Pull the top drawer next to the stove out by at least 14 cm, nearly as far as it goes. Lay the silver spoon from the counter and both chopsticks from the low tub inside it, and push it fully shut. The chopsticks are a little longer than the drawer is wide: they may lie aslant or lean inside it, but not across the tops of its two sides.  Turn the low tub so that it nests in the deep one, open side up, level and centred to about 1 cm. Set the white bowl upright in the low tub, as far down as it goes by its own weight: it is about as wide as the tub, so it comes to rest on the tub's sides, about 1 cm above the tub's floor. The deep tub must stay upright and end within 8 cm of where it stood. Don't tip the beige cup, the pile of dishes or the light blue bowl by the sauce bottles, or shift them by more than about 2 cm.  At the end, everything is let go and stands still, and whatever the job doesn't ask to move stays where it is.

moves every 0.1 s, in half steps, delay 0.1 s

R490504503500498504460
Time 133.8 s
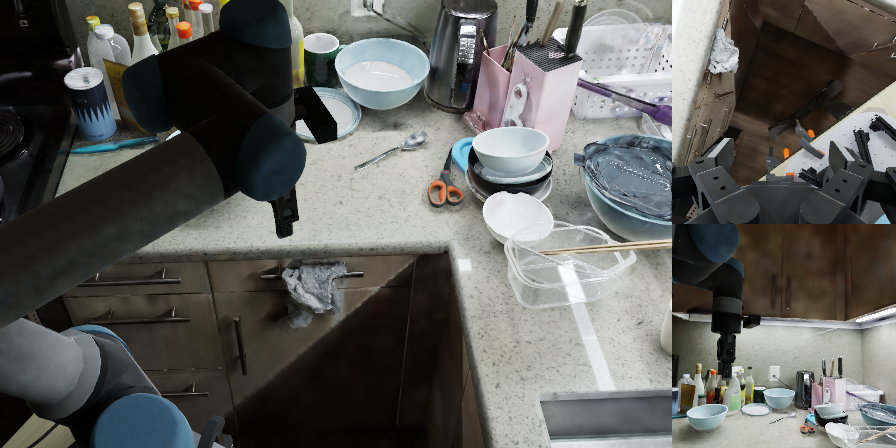C546 R480677427501600499538499407084

R478510506501494508460
R447522515502488522460
R424532521505484532460
R384540529506478548469
R362540533509474555477
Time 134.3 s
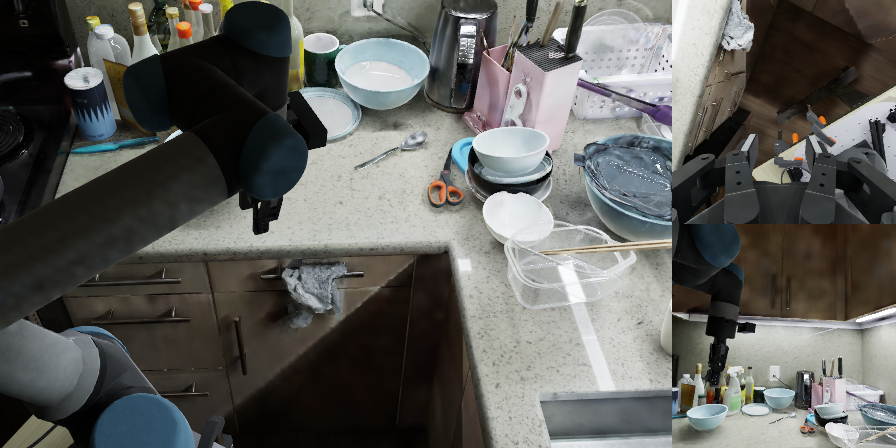C546 R468682430484599501545509411033

R341532535510472563488
R336524533512476565500
R332508532514480567500
R334498530516484569500
R336482533517488571500
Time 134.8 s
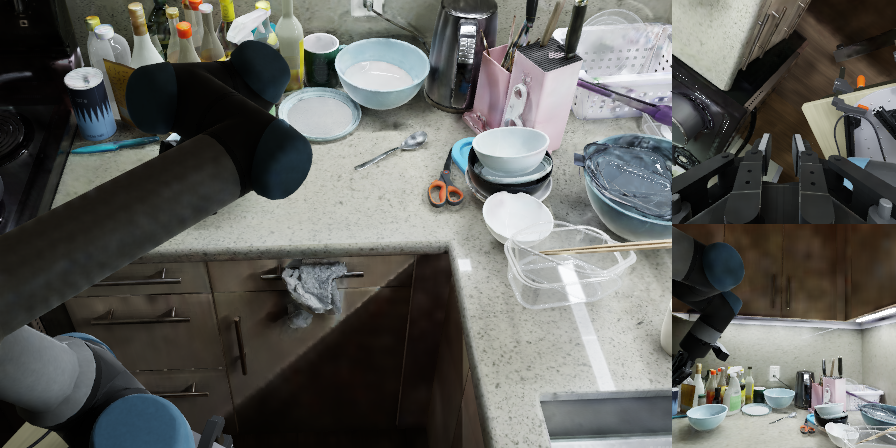C546 R428684439433574505546546424021

R339474537517494573500
R346462549519502577500
R350456554519510579500
R366458575519524577500
R376466590515536575500
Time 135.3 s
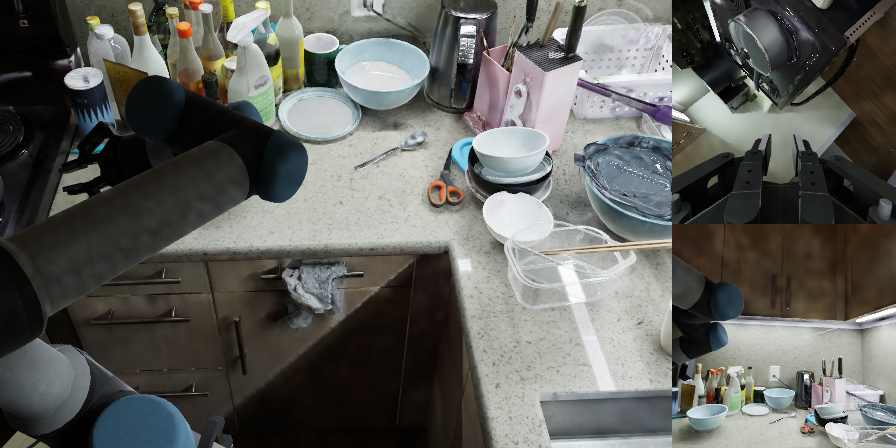C546 R397676450405528516510573432021

R406498607510552561500
R426528611505560550500
R455578603496568524500
R468608591491568509500
R488644567485564485500
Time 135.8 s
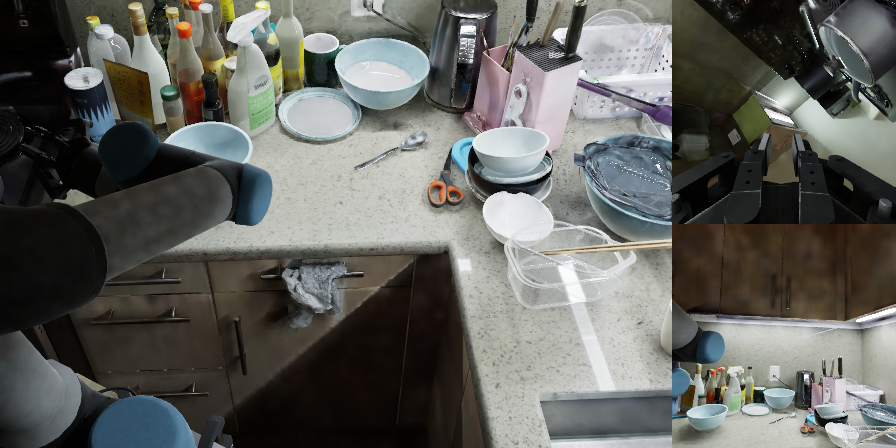C546 R382687476423498563454571446021

R494656547484558477500
R506660518483548465500
R510662501482544461500
R520660480482538454500
R525658468481534450500
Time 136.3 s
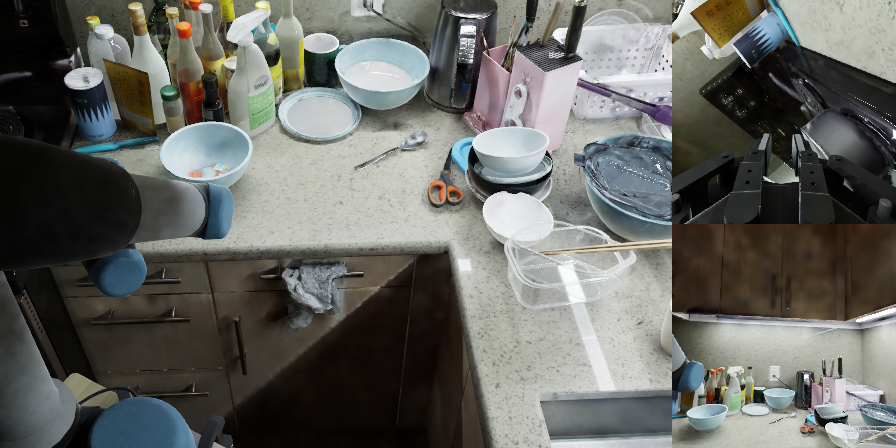C546 R384721479455525586457578455021

R533650449481528444500
R538646438480524442500
R545630427482520439500
R549620423484518439500
R545592427487512447500
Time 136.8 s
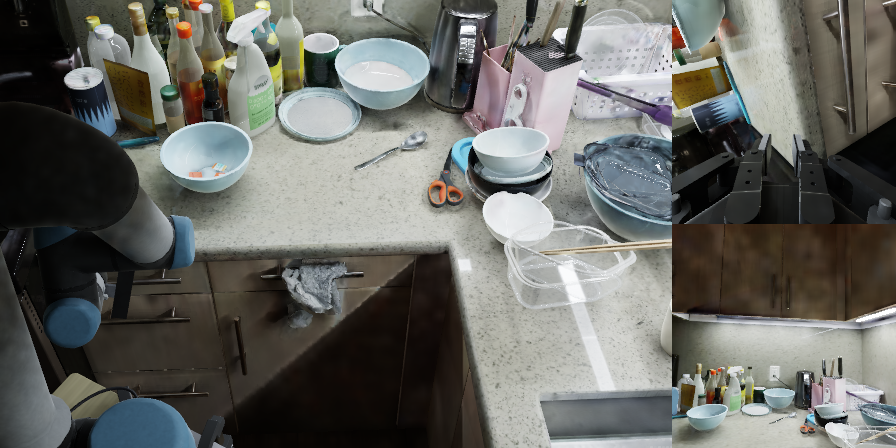C546 R394750466488549586487586450021

R540574436488510453500
R528546455491506469500
R519532466494504478500
R510516481497500492500
R505510487
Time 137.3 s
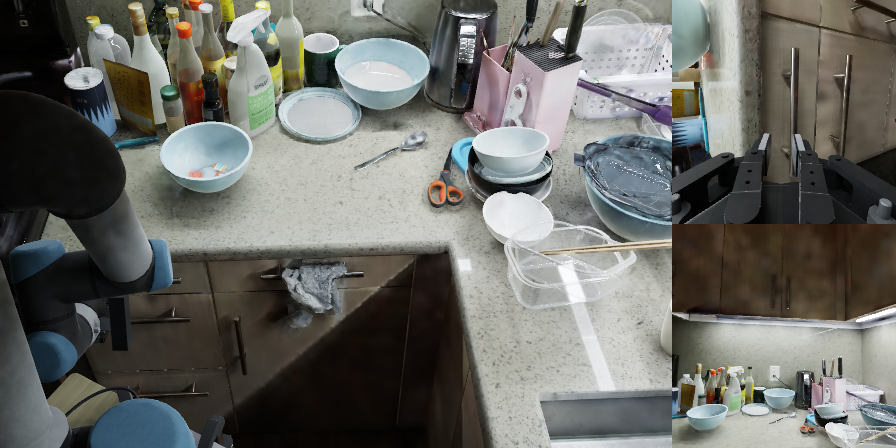C546 R399758459502554584502584446021

R501506494
R499504494
R499504494
R500502496
hold
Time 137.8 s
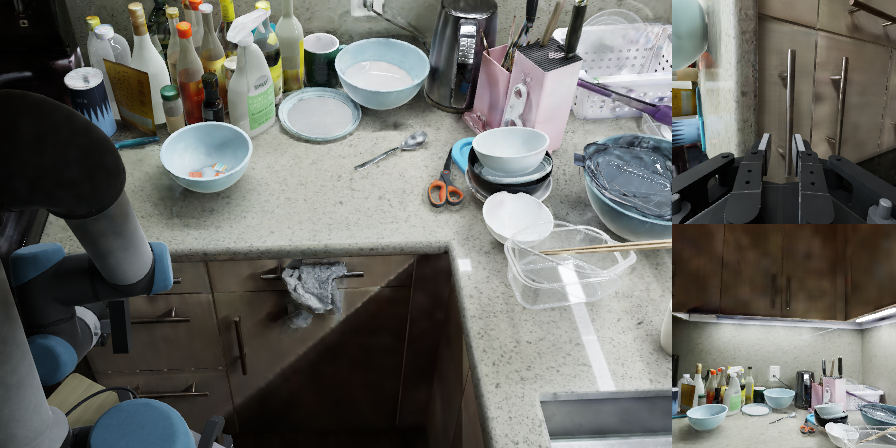C546 R399759458501554584502584446021

hold
R498506504
R499512510500502498500
R495524529504504498500
R492532541506504497500
R487546557508504497500
R486552564506504497500
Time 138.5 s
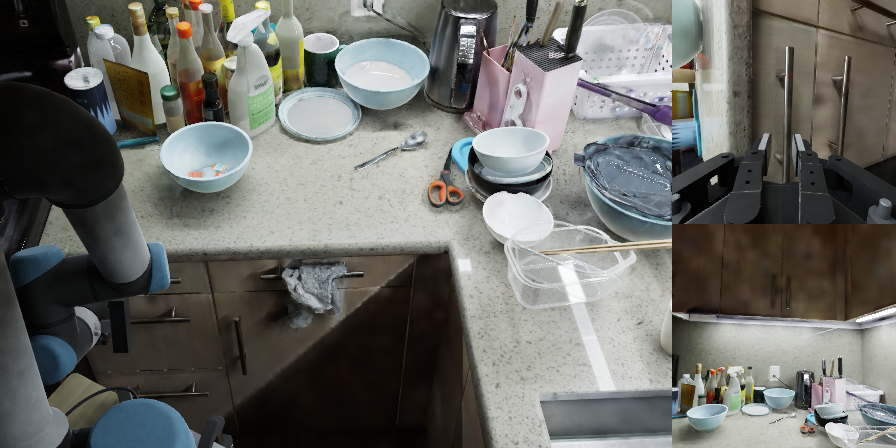C546 R398766466505552586502586448021

R486552566508506497500
R490548561510504497500
R493540553512504499500
R496534549512502499500
R500524540512502501500
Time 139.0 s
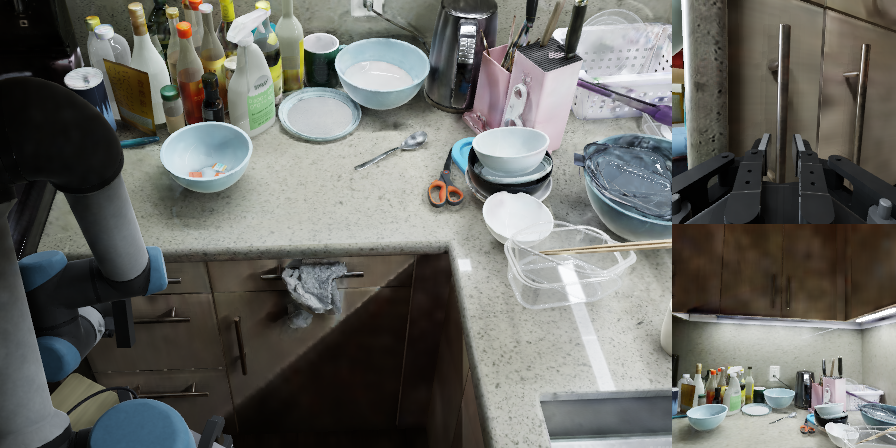C546 R396776478508545589502589455021

R501518534510500499500
R502512522508500499500
R501508516
R501504508
R501500506
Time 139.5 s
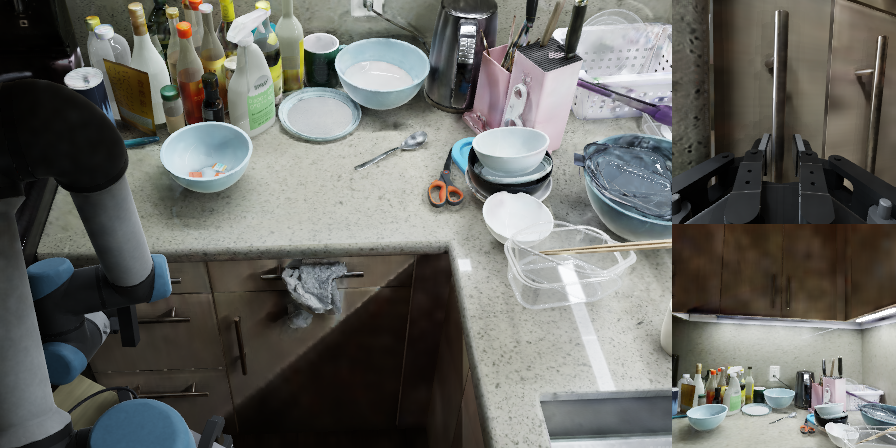C546 R396778482508541591503591459021

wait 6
R502500498
R502500496496500500500
R501502486486500501500
R502502480478500500500
R501502470466500499500
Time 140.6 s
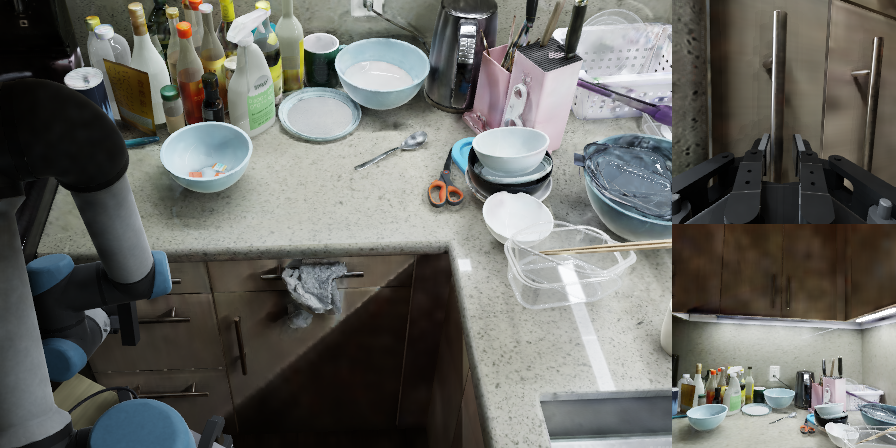C546 R396778480508547588502588453021

R503502464460498500500
R504502453450498501500
R505502445448496501500
R506504435448496501500
R509504425454496502500
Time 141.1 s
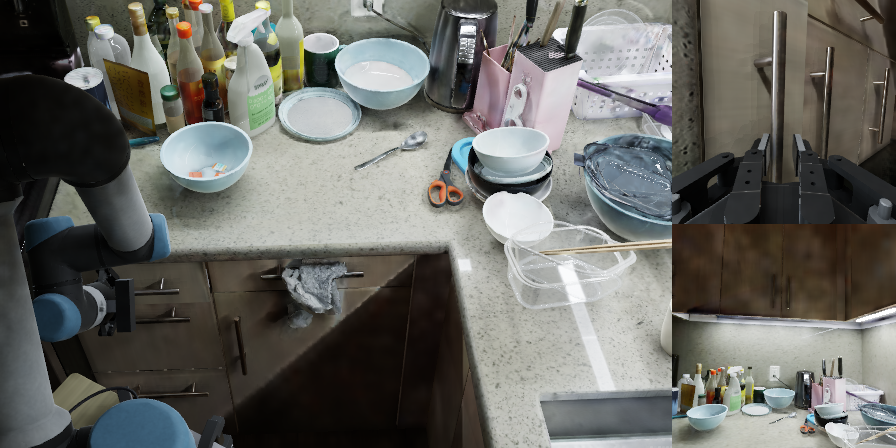C546 R397778471506575566504566425021

R510504415458498502500
R512502409462498502500
R511500407466498503500
R511498407468498503500
R512498413468498503500
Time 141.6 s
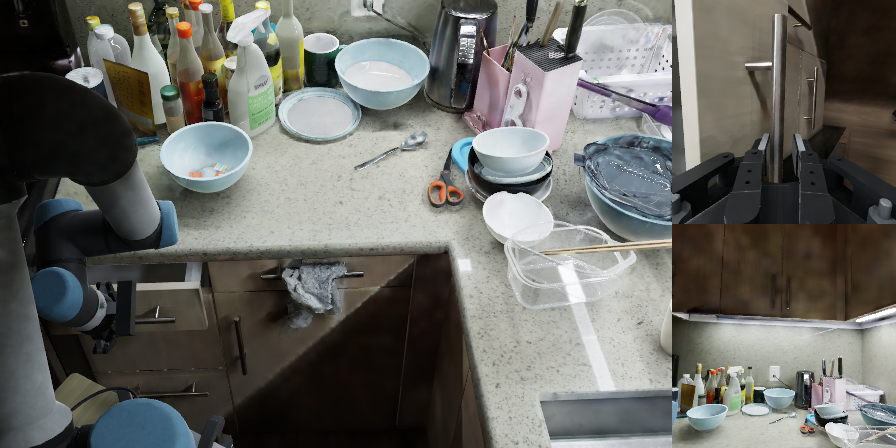C546 R399778450503591540504540408021

R510498417470498501500
R508498439478498502500
R504498457486500501500
R502498480494500501500
R501498490
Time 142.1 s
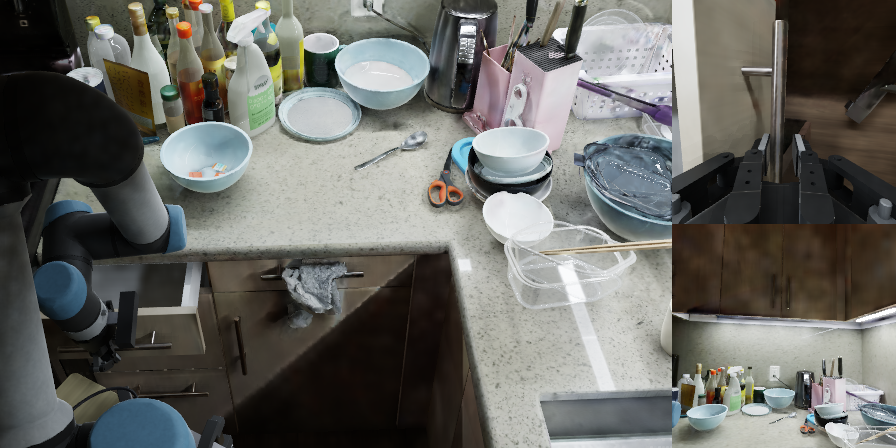C546 R400778440502596528504528404021

R501500494
R500500496
R500500496
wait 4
R500486498
R500474498
R502442498
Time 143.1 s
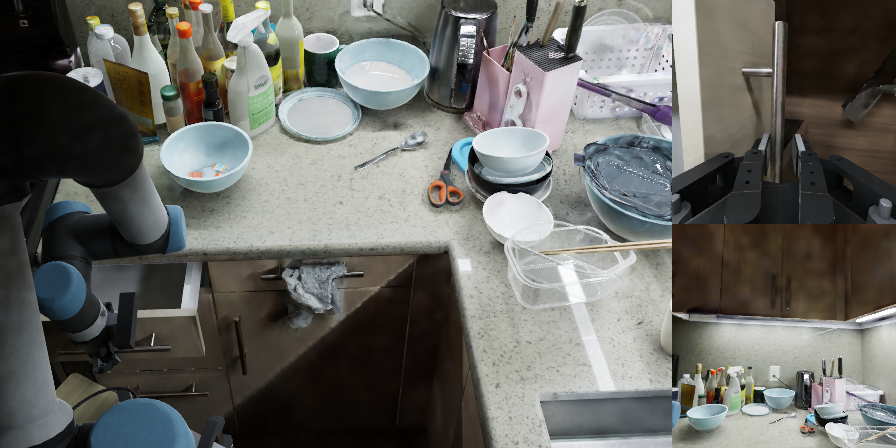C546 R401776440502596528505528404021

R504420500
R511380507502506502500
R516360517502510504500
R525342532514526521500
R532342541525538536500
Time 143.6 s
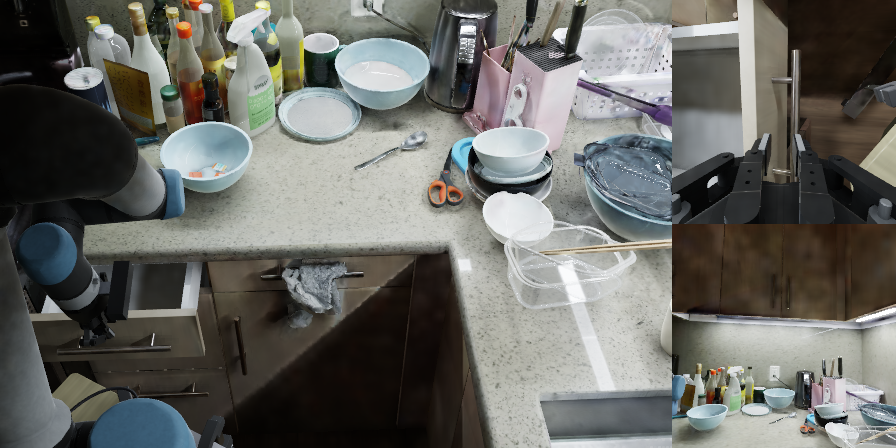C546 R403751441501596529498529404021

R541354554546556558500
R544368558556562567500
R552382567571560574527
R559388571577552571527
R572394586584534564526
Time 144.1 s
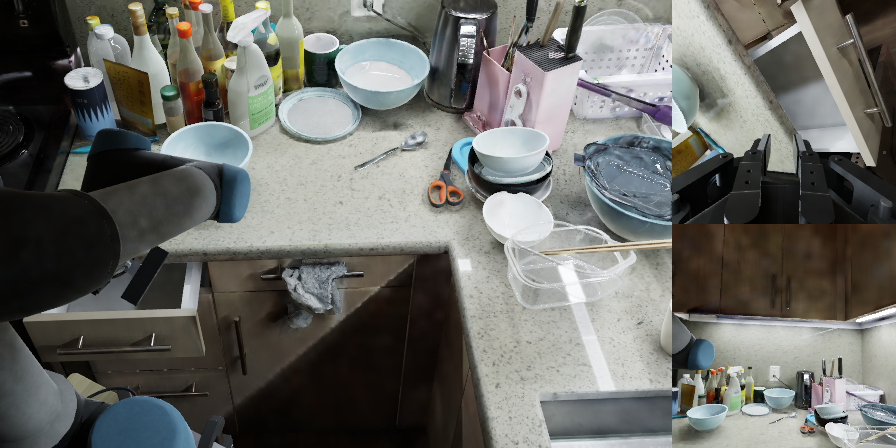C546 R414721455480566572440550437035

R581396593588520558513
R589408598580494543500
R589422596569476532500
R594440600551450513500
R592450600540438502500
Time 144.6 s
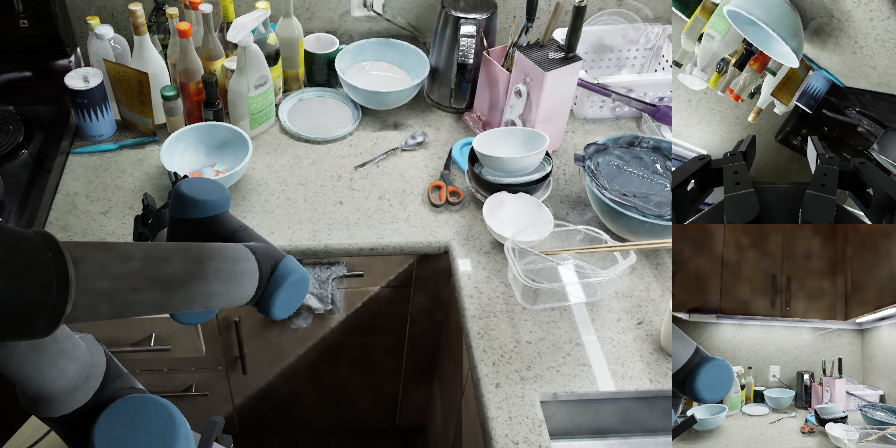C546 R433701476460506592424554464048

R569472570524452496500
R562484563511452489500
R571486568504444482500
R588488584501430470500
R582496579495432468500
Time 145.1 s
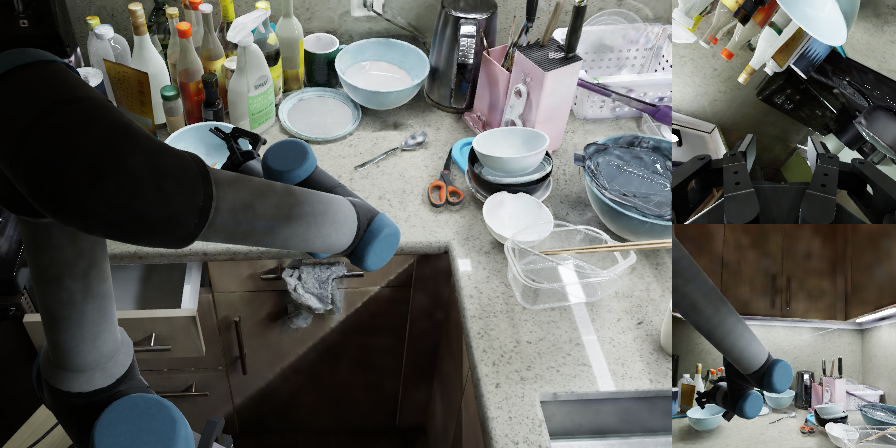C546 R450696494423503564454566441048

R577506573488440461500
R577510573486442457500
R579516569483448451500
R581520571481450448500
R589528576478456436500
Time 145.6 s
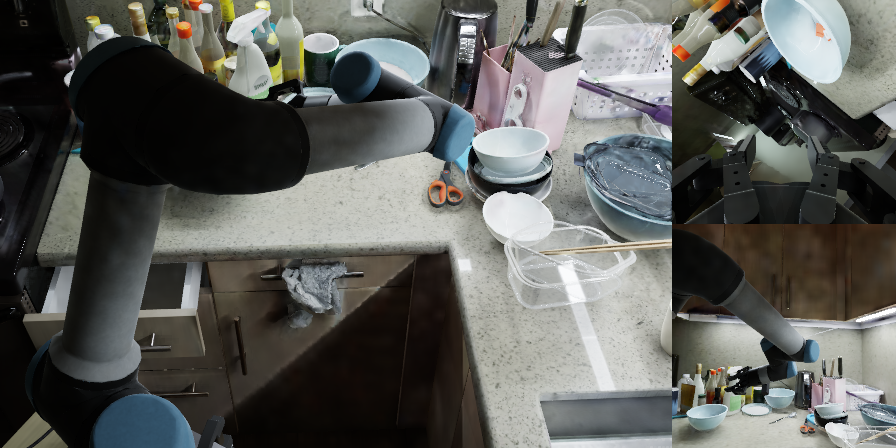C546 R470698511412543519513562423048

R598534581479460428500
R611546588480470413500
R617554592481476405500
R621564593489490401500
R621568591495498404500
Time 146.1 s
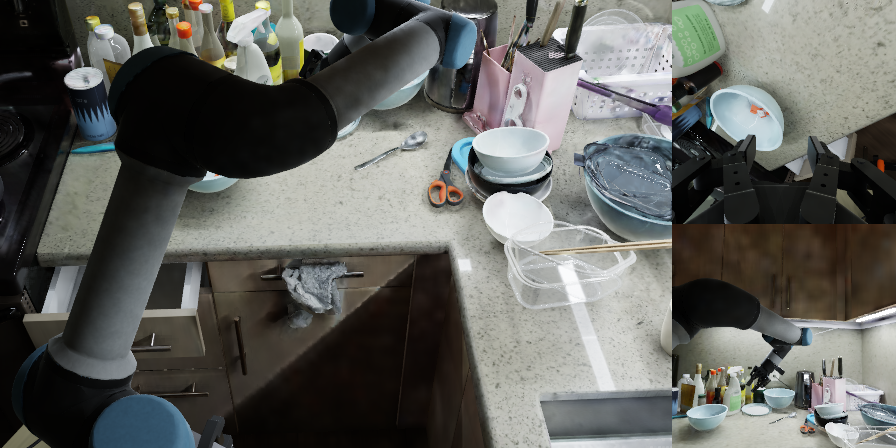C546 R495709530460591496560523423048

R616574582501508422500
R612576578504512435500
R592570562504512459500
R575560551504510474500
R547542532501506488500
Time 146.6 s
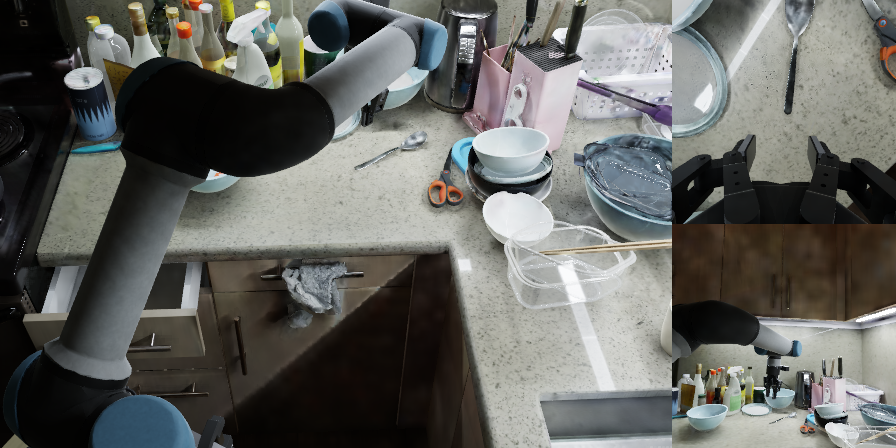C546 R517724545498600499558501419048

R534530521501504494500
R515514511
R509508507
R502504502
R502504502
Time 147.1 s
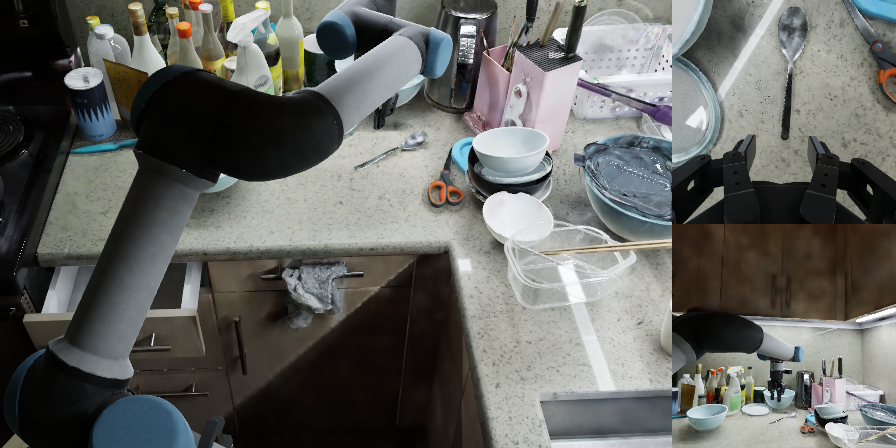C546 R519726546499600500557500418048

R502504502
hold
hold
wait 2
R504510500
R506518501
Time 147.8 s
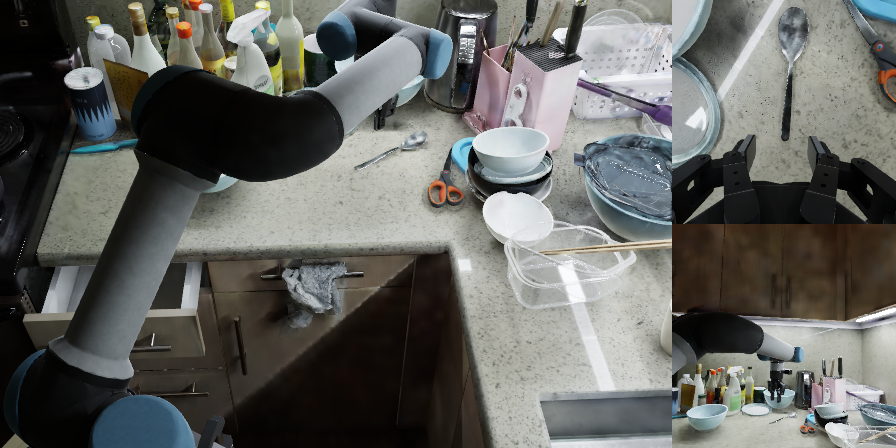C546 R520727547500600500557500418048

R510546501500502500500
R514566503500504500500
R518586502
R518588502500504500500
R514580499
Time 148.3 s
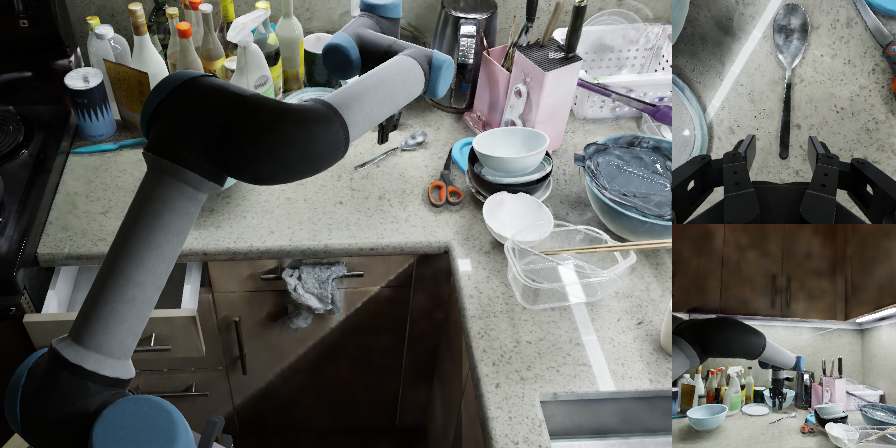C546 R523743548500600500556500417048

R510566499
R504546498
R502534498
R500522496
R500516498
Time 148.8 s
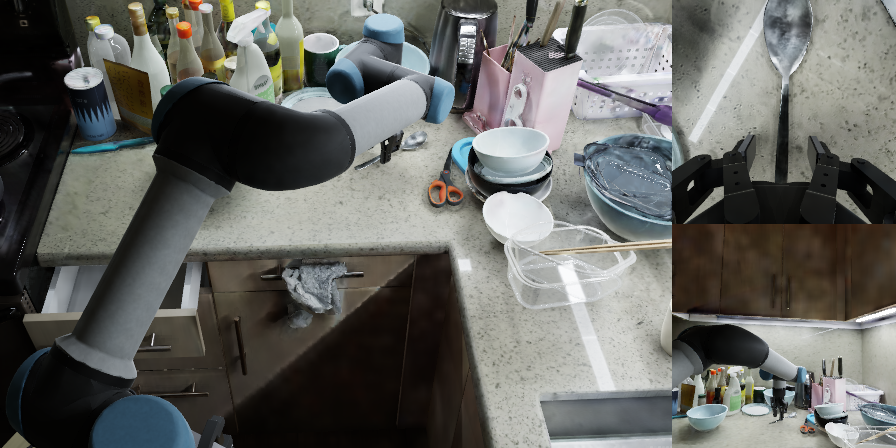C546 R524751548500600500555500417048

R500510496
R500506496
R500504498
hold
hold
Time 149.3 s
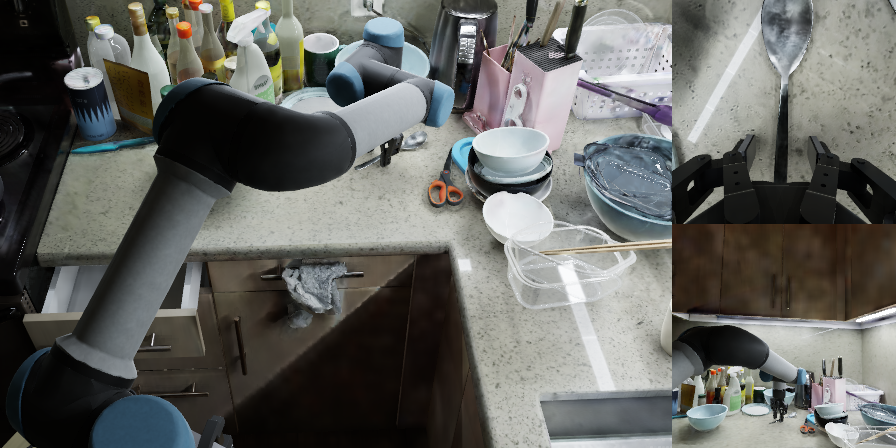C546 R524752548500600500555500417048

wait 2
R500500498500502500460
R500500498500502500460
R500498500500500500460
R500496502500500500469
R500496500500500500485
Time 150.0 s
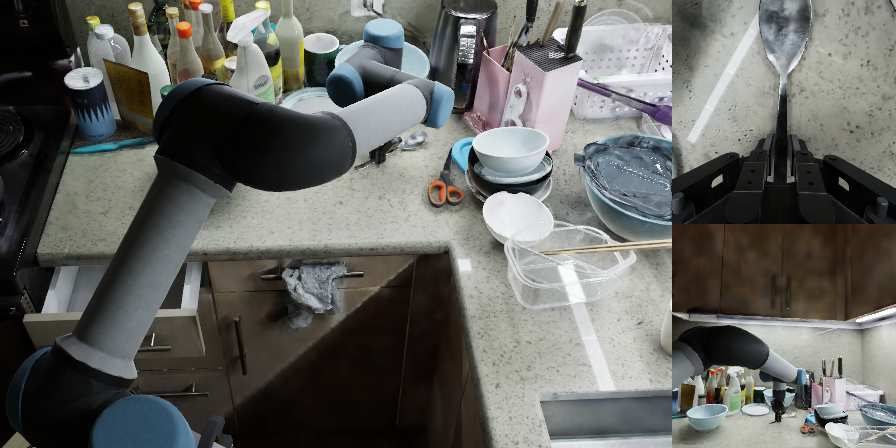C546 R524752547500600500555500416012

R500500500500500500488
R500500500500500500488
R500498502500500500488
hold
hold
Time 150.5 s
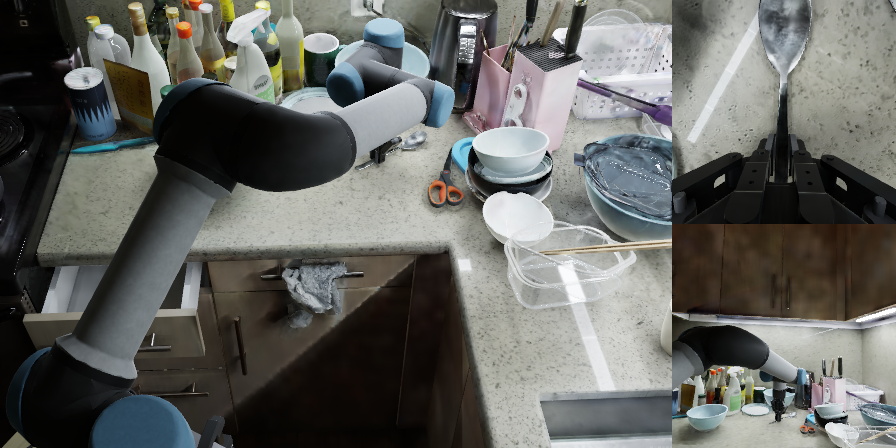C546 R524752547500600500555500416012

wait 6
R498494498
R498486498
R489466493
R483448490
R466420477
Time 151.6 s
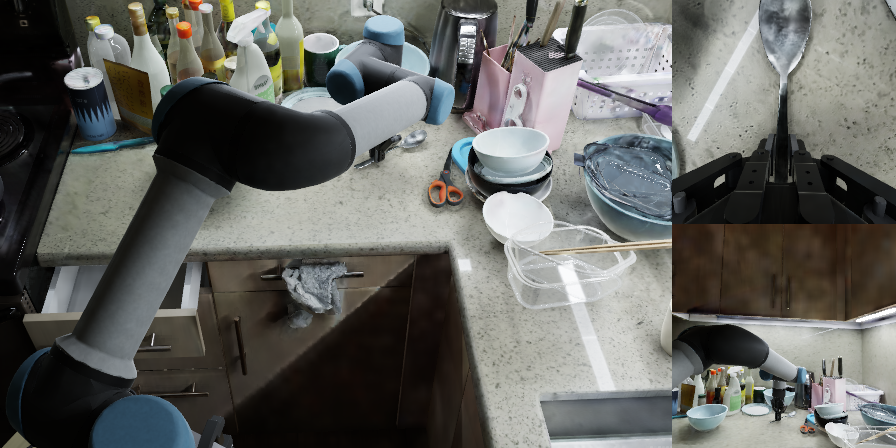C546 R523748546499600499555500416012

R453404470502498498490
R430398456500488498490
R417402449500478498490
R398420437498464500490
R389434434496454498490
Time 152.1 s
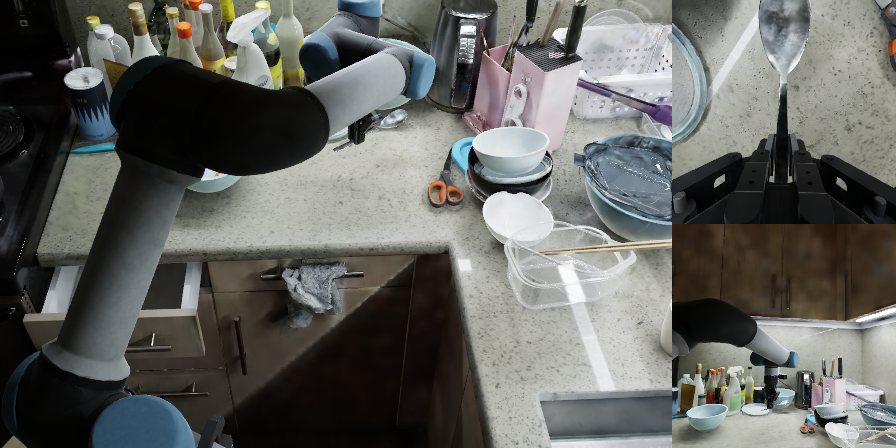C546 R508729537500600499564499423012

R381456429494438499490
R379468429494428497490
R377480427494420499490
R375482427494418499490
R375484427494418499490
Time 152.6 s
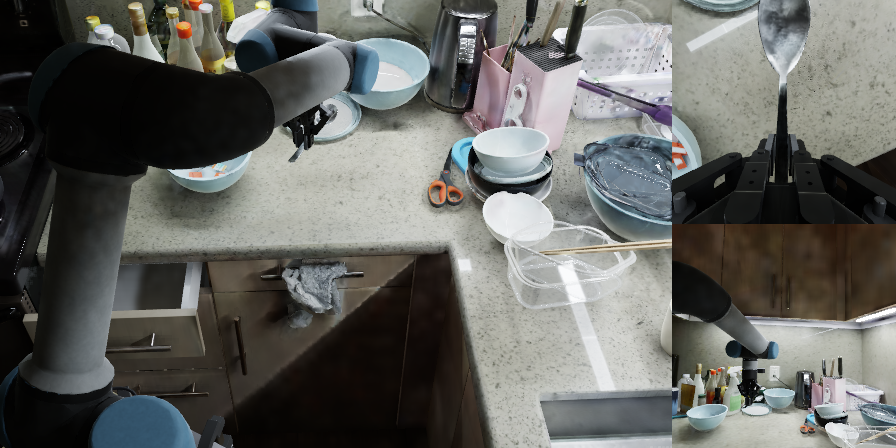C546 R478723519503600493597495475012

R375484427494418499490
R373484428494416499490
R371484426494414499490
R373484426494416497490
R375486425494418497490
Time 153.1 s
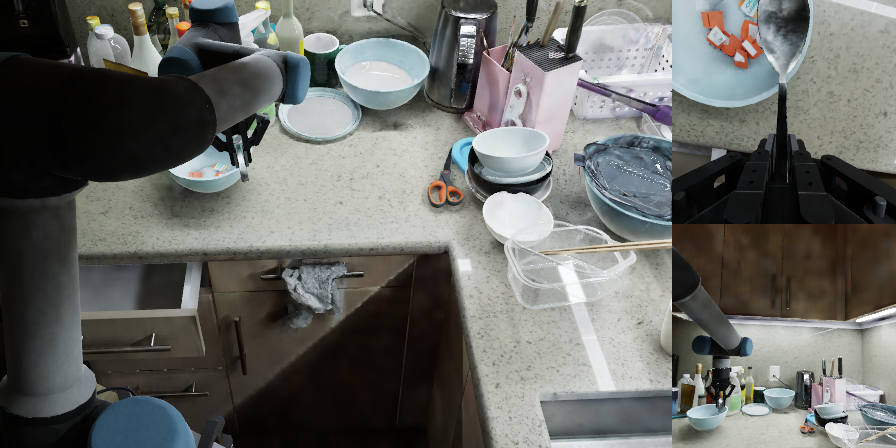C546 R452721504508599492594495534012

R382494425494422499490
R386500424494424499490
R400516421496430498490
R408528420496434498490
R424550415496442498490
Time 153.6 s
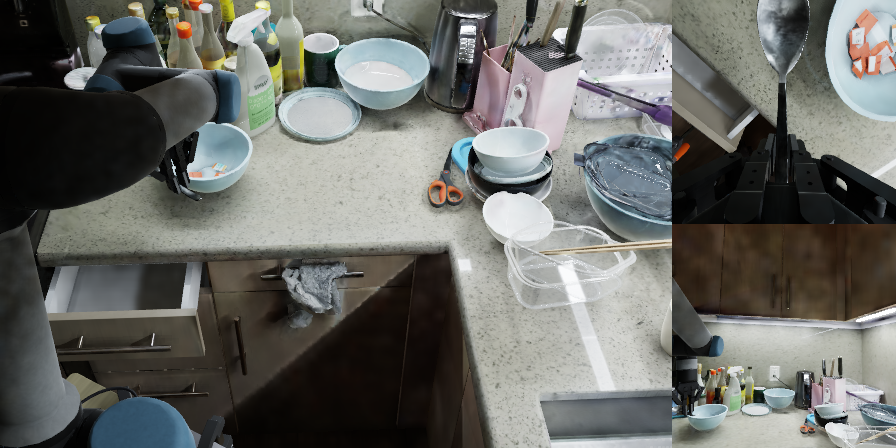C546 R428723487514599493560497580012

R432560414496446498490
R444566415496452498490
R448564420498456500490
R460554433498466500490
R467544445498472500490
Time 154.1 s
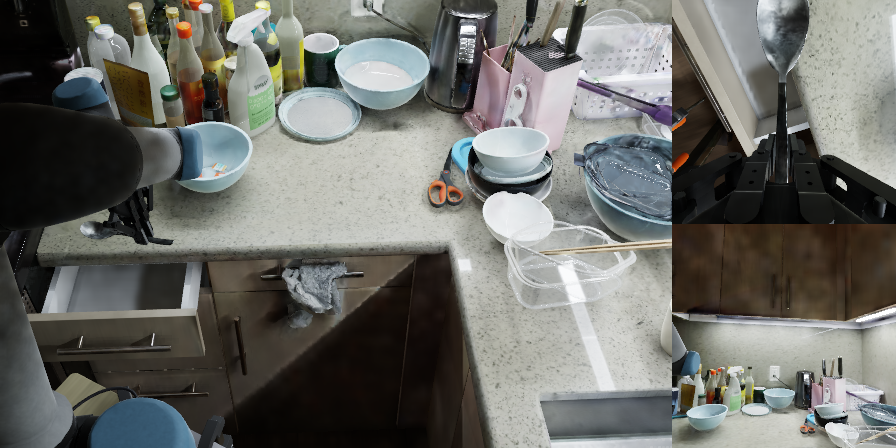C546 R414738469516599496527500596012

R479528464498482498490
R486518475500488500490
R493508489
R497502492
hold
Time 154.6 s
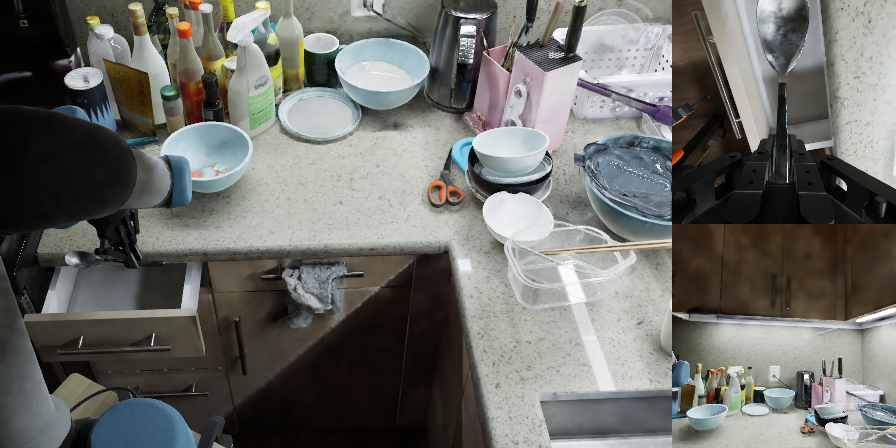C546 R411742465517599497518500598012

hold
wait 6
R500510498
R500520496
R499546494500502500490
R497564492500504500490
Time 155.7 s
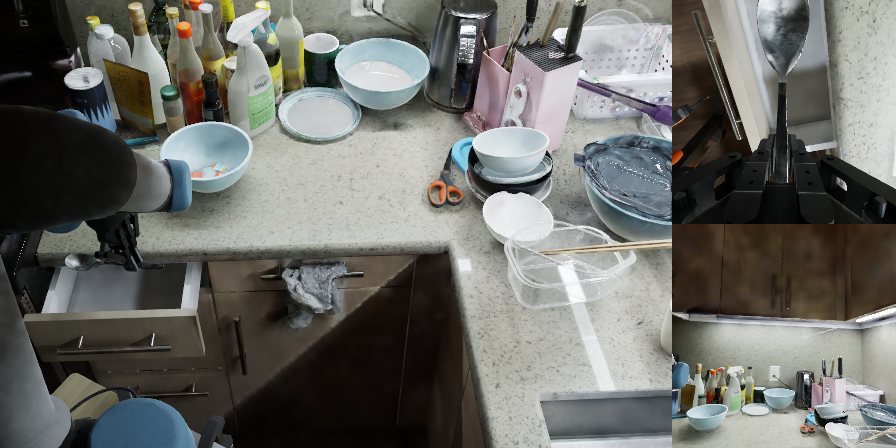C546 R411745464517599497518500598012

R497582492500508502490
R497584494500512502490
R498582498501524506490
R498576502501536510490
R499560508505552516490
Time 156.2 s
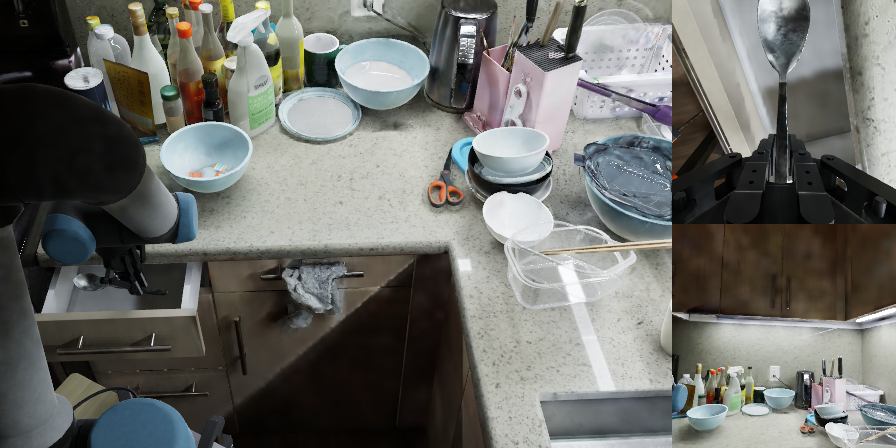C546 R411762463513599497532499595012

R499546512508562517490
R501534514510568517490
R501530514509570515490
R501534516511570513490
R501540516511568511490
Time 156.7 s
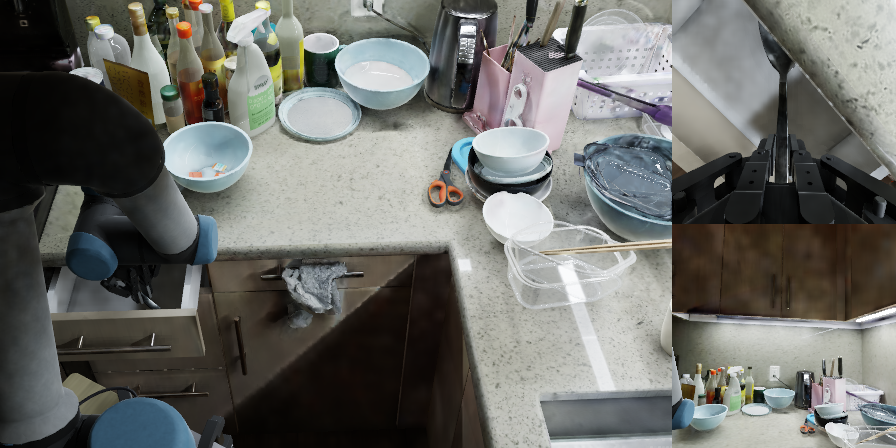C546 R410771467499600503578499563012

R501556512509558509490
R499566508507550505490
R498560504502532504490
R500544502500520502490
R502522500498506500490
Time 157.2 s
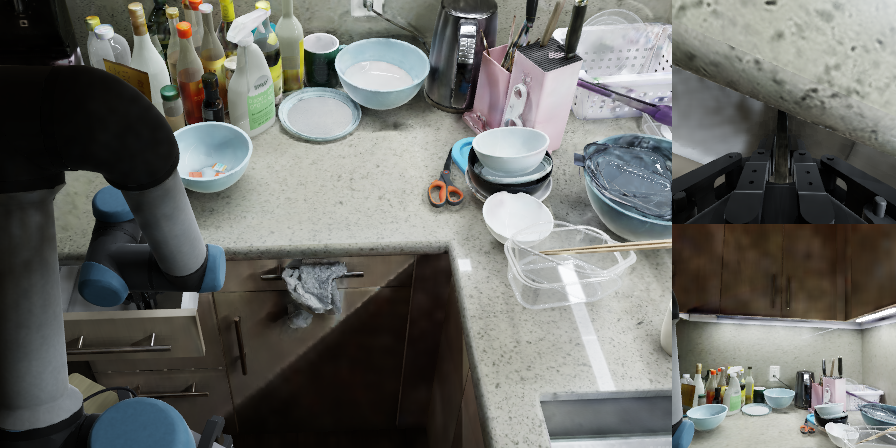C546 R410781469497600508592500538012

R502512500
R502504502
R500504500
R500504500
R500504500
hold
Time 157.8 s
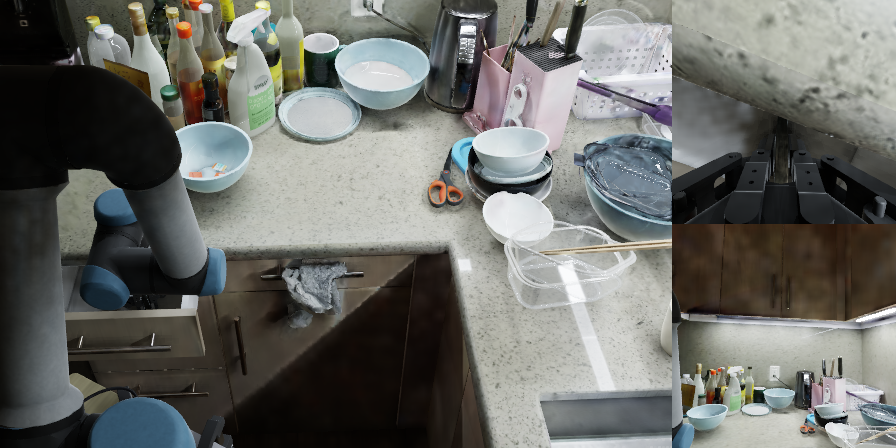C546 R410782469497600507593500537012

hold
hold
R502500500500502500516
R502500500500500500516
R502500500500500500516
R500500500500500500507
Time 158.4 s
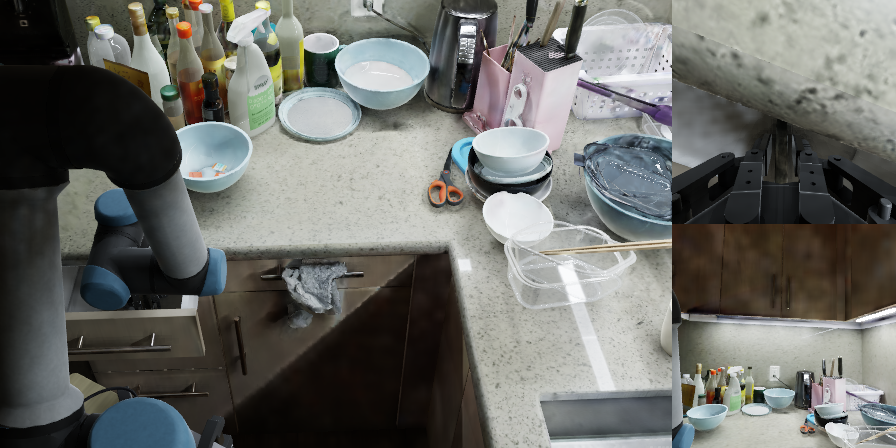C546 R410782469497600507593500538027

hold
hold
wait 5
R500496500
R500490500
R500470500
